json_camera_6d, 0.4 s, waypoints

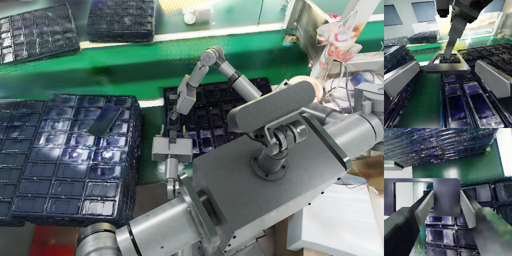R -76 -62 1260, -45 65 61, -2 -69 72, 35. L -77 2 1210, -1 -70 72, 100 5 7, 80. Camera 1211, 0 -51 -86
{"right": {"position": [-0.076, -0.062, 1.260], "rotation": [-0.892, -0.312, -0.327, -0.020, -0.695, 0.719], "gripper": 0.035}, "left": {"position": [-0.077, 0.002, 1.210], "rotation": [0.085, -0.713, -0.696, 0.996, 0.051, 0.070], "gripper": 0.080}}

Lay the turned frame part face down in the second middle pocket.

{"right": {"position": [-0.077, -0.082, 1.283], "rotation": [-0.892, -0.311, -0.328, -0.020, -0.699, 0.715], "gripper": 0.026}, "left": {"position": [-0.078, 0.002, 1.210], "rotation": [0.090, -0.715, -0.693, 0.996, 0.054, 0.073], "gripper": 0.080}}
